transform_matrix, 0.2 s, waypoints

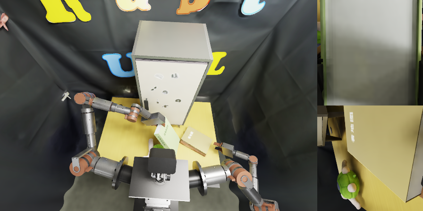R 262 -506 154, 44 76 -48, -24 -42 -88, 72. L 302 6 464, -2 -56 -83, -3 -83 56, 39. Camera -87 17 1396, 51 2 -86, 6 -100 2
right matrix: 0.866 -0.243 0.437 0.262 -0.500 -0.418 0.758 -0.506 -0.001 -0.875 -0.484 0.154; gripper: 0.072
left matrix: 0.999 -0.031 -0.025 0.302 -0.040 -0.830 -0.556 0.006 -0.004 0.556 -0.831 0.464; gripper: 0.039

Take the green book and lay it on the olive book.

right matrix: 0.866 -0.242 0.437 0.262 -0.500 -0.419 0.758 -0.506 -0.001 -0.875 -0.484 0.154
left matrix: 1.000 0.004 0.013 0.314 0.012 -0.775 -0.632 -0.014 0.007 0.632 -0.775 0.497; gripper: 0.035
